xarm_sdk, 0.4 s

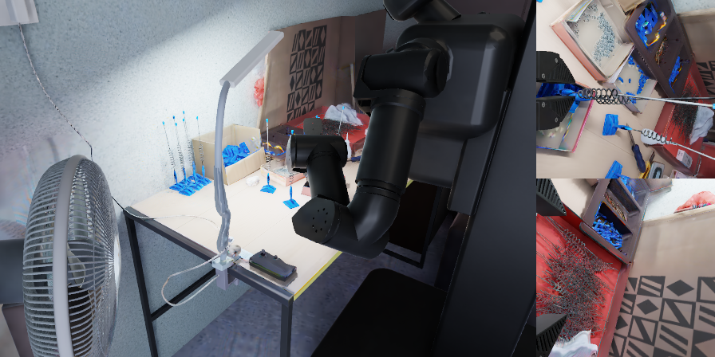R 374 -457 150, 76 31 -58, 37 -93 -1, 108. L 295 -1 57, 38 -67 -64, -84 -53 5, 15. Camera -230 981 626, 51 -72 -47, -81 -59 1
right.set_servo_cartesian([374.1, -456.7, 150.1, -179.4, -54.7, 21.3])
right.set_gripper_position(850)
left.set_servo_cartesian([294.8, -0.5, 57.1, 175.3, -50.2, -54.0])
left.set_gripper_position(122)

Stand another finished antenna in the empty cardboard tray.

left.set_servo_cartesian([267.0, -15.3, 81.1, 175.1, -50.8, -53.2])
left.set_gripper_position(179)
